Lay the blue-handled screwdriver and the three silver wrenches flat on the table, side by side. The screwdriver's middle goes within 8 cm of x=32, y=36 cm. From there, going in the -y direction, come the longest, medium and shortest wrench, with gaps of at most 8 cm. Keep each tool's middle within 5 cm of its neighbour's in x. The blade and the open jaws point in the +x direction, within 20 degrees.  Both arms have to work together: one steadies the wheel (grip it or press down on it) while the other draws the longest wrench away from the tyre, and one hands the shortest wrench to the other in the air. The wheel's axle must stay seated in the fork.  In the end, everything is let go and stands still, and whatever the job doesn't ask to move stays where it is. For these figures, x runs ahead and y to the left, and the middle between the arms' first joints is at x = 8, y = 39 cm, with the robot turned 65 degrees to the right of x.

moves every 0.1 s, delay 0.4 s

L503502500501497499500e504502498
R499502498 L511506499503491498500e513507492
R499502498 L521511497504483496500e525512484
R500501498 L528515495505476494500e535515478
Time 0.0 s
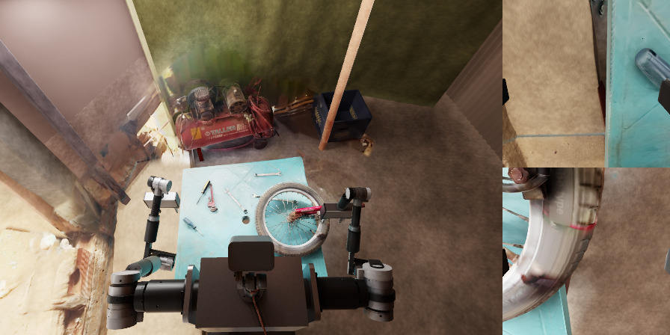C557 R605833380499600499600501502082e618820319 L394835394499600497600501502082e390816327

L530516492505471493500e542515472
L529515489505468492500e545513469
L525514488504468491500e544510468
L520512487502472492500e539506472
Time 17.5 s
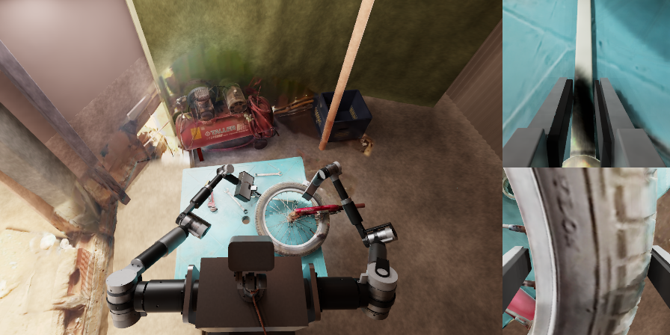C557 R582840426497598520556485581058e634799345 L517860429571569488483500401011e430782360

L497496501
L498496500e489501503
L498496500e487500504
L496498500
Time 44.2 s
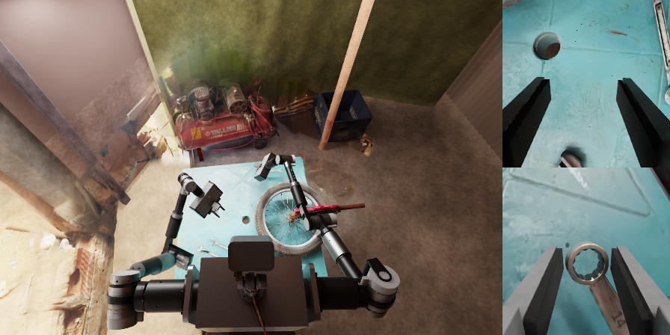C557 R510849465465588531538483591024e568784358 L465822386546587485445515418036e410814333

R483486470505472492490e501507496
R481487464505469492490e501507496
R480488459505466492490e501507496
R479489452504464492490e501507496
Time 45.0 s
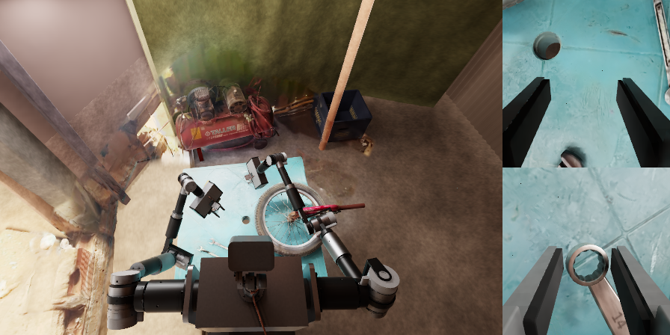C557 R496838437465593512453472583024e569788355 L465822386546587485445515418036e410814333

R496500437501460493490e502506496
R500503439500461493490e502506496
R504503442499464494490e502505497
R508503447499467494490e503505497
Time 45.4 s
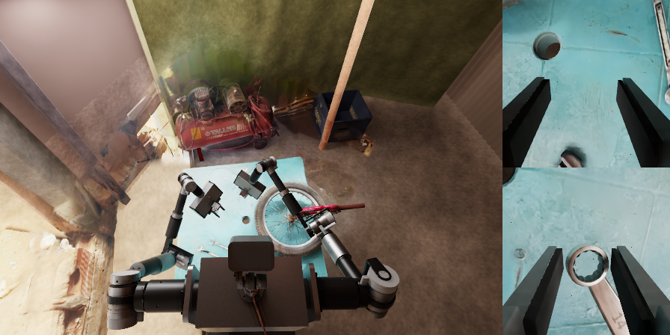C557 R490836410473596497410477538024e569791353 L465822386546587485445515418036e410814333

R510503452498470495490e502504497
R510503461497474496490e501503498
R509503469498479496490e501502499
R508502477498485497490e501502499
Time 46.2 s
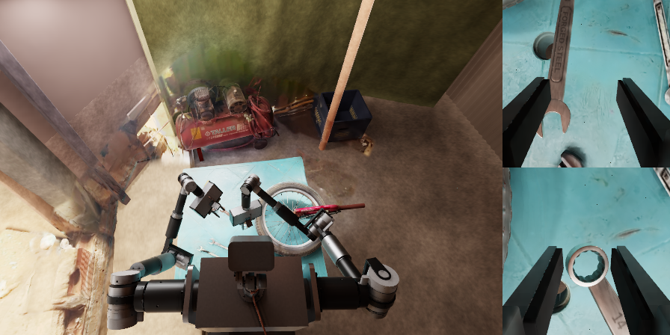C557 R496838371501598479412490453024e571795352 L465822386546587485445515418036e410814333

hold
hold
L507512498501499501500e500505492
L520533495504498502500e501513479
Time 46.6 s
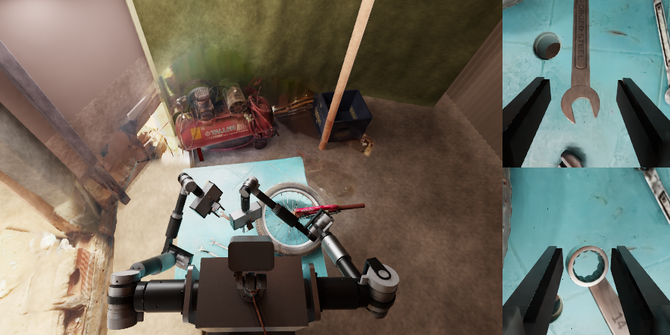C557 R496838369501598478414490451024e571795351 L465822386546587485445515418036e410815332

L522536493504499502500e502514476
L511519493e501507487
L502504497
hold
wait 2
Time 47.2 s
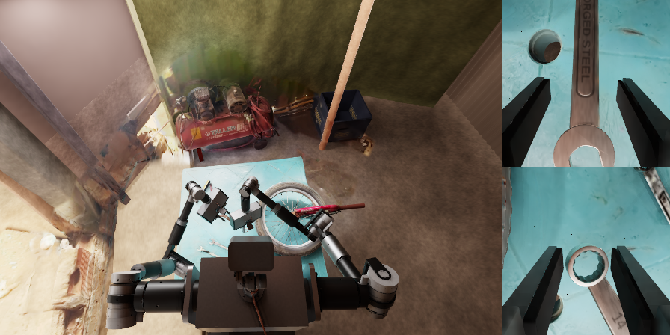C557 R496838369501598478414490451024e571795351 L472833385545589489446517417036e410818327

L500500500500500500465
L500500500500500500465
L500500500500500500486
L500500500500500500487
L500500500500500500487
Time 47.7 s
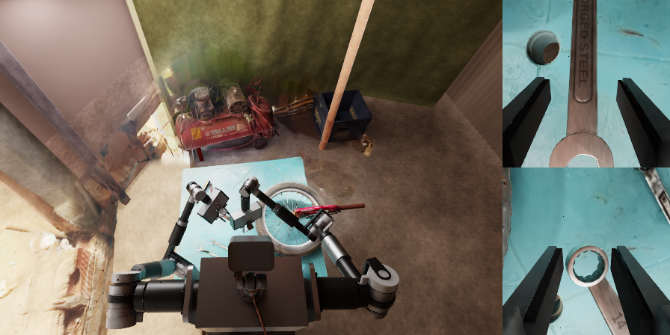C557 R496838369501598478414490451024e571795351 L472833385545589489446517417015e410818326

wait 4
R500500500500500500515
R500500500500500500515
R500500500500500500507
hold
hold
hold
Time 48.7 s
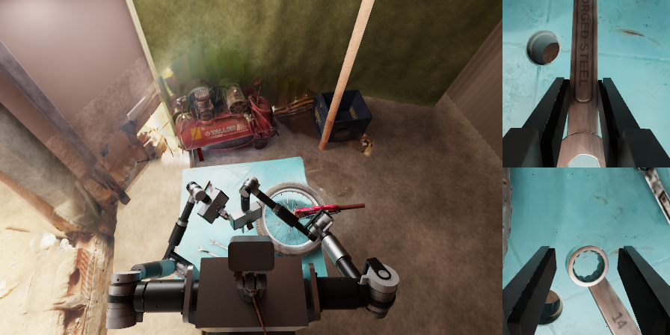C557 R496838369501598478414490451040e571795351 L472833385545589489446517417014e410818326

R500494502
R500488503
R500487503
R500491502
R499490503
R499487503
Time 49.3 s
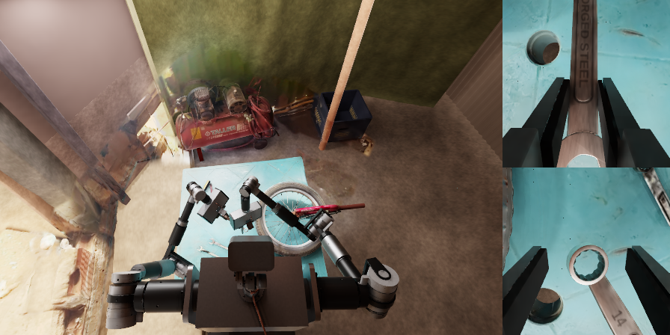C557 R497836370501598478414490451040e571795352 L472833385545589489446517417014e410818326

R499486503
R500486503
R500492502
R499498501
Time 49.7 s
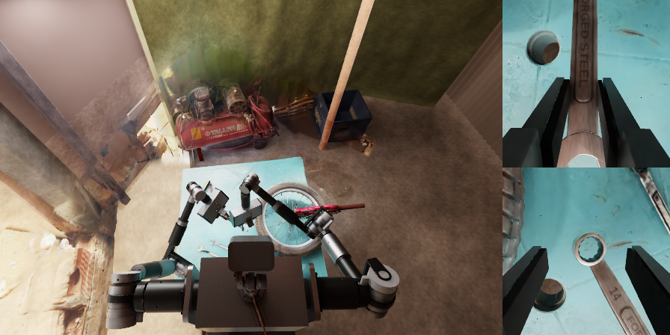C557 R497831371501598478414490451040e570792354 L472833385545589489446517417014e410818326

hold
hold
hold
L496522488492497496490e494508485
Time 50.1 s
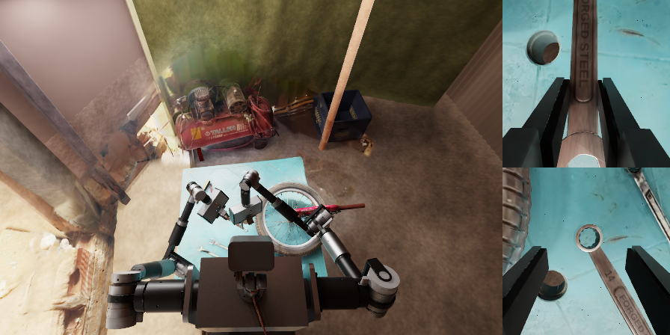C557 R496828372501598478414490451040e569790355 L472833385545589489446517417014e409819324

L488559464477490490490e484521457
L484564458474488490490e483521451
L491533476487494496490e491510474
L497507495497498500490
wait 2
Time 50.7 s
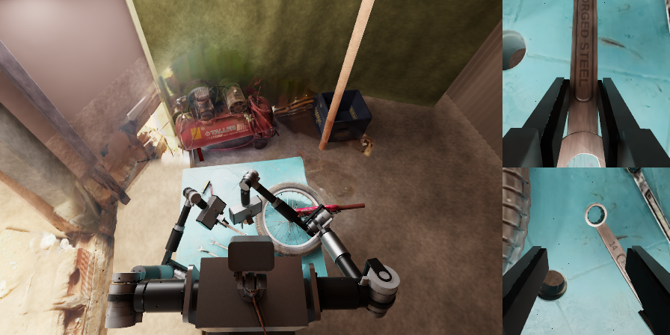C557 R496828372501598478414490451040e569790355 L468851373556579474457501410014e406822317

hold
L499506498
L499511496
L499508496
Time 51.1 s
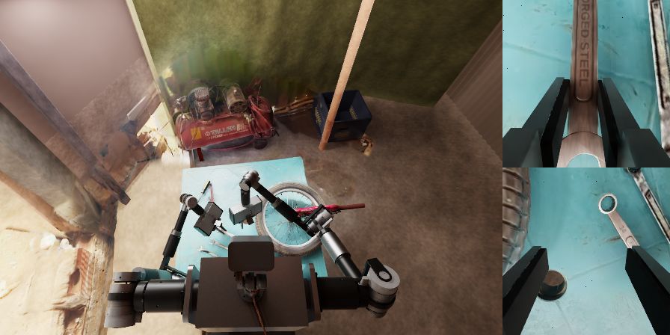C557 R496828372501598478414490451040e569790355 L468853372557578473458499409014e405825311

L499507498
L500509500
L500510499
L500509499e493501498
L500507500e493500499
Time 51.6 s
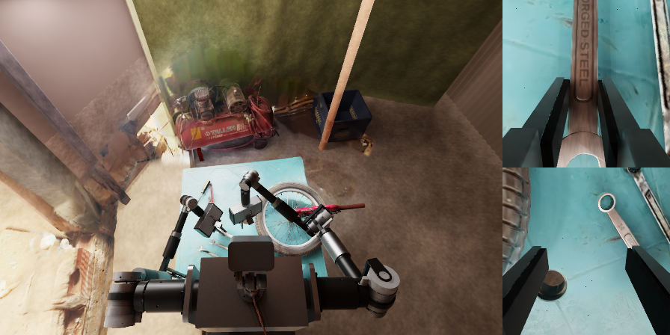C557 R496828372501598478414490451040e569790355 L468855372557578474458500409014e404825310

L499505500
L499502500500500500514
L499501500500500500513
hold
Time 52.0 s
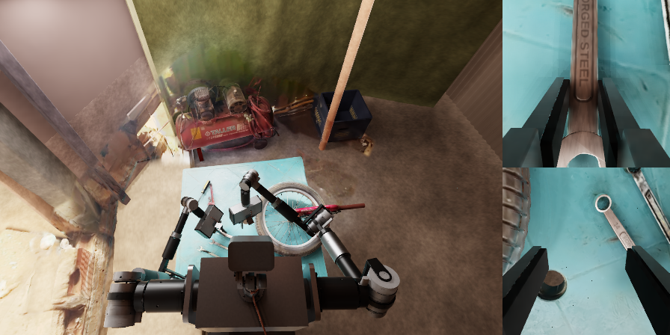C557 R496828372501598478414490451040e569790355 L468860372557578473459499409014e403825309

hold
hold
hold
L499494500
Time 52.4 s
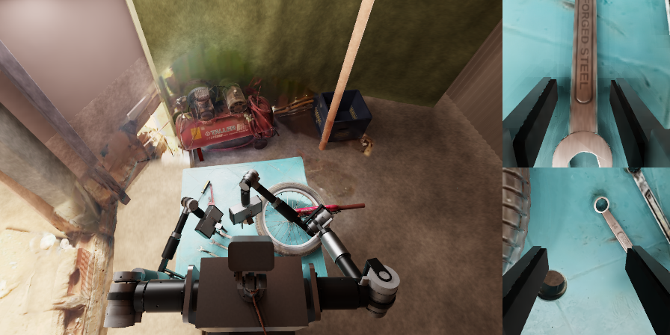C557 R496828372501598478414490451040e569790355 L468860372557578473458499409028e402825309

L497489501
L496487503
L495486503
L497491502
L497491502
L496488502
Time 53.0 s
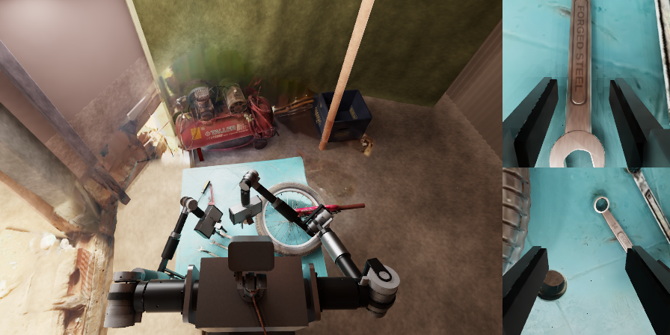C557 R496828372501598478414490451040e569790355 L467857371557578473458499409028e402825310

L496487503
L496487503
L496488503
L498494502
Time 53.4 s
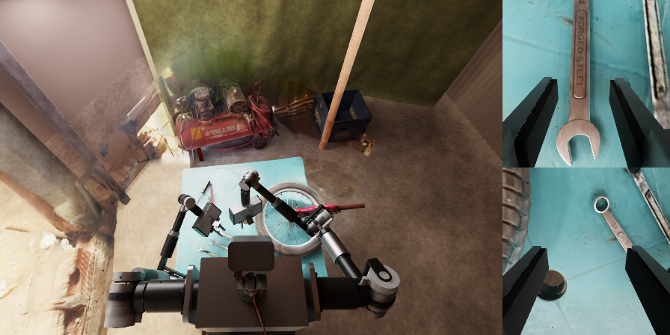C557 R496828372501598478414490451040e569790355 L465852372557578473458499409028e402824312

L500498501
hold
hold
hold
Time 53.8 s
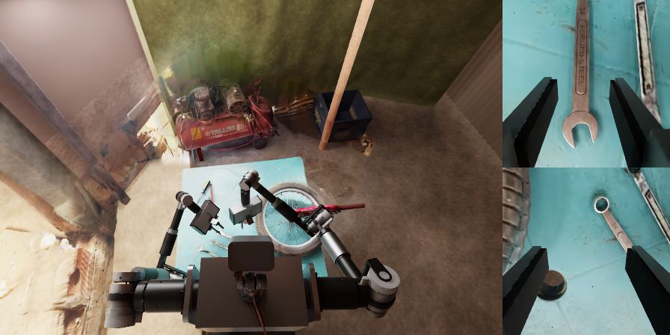C557 R496828372501598478414490451040e569790355 L464847373557578473458499409028e402824314

hold
hold
hold
hold
